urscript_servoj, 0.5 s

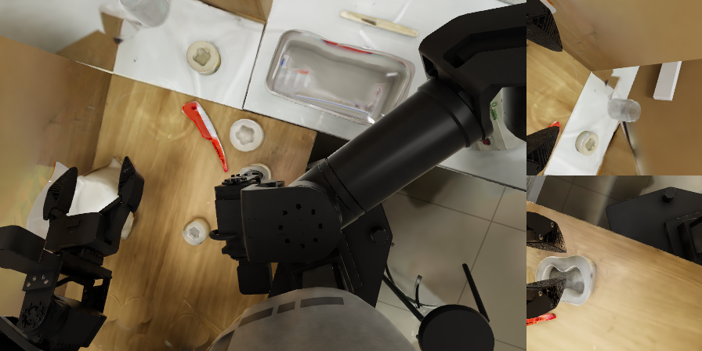R joints -67 -26 108 -128 34 32 83, 217 4 57, -1 1 -100, 25 97 0, 32. L joints 24 23 19 -158 62 73 32, 367 221 197, 79 -13 -60, -17 -99 -1, 92. Camera 281 -103 700, -6 15 -99, -35 -93 -12
servoj([-1.1631, -0.4619, 1.8772, -2.2370, 0.5933, 0.5604, 1.4411]) # right
rq_move(166) # right
servoj([0.4255, 0.4098, 0.3293, -2.7616, 1.0858, 1.2825, 0.5559]) # left
rq_move(0) # left

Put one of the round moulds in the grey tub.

servoj([-1.1694, -0.4548, 1.9033, -2.2161, 0.5880, 0.5620, 1.4125]) # right
rq_move(170) # right
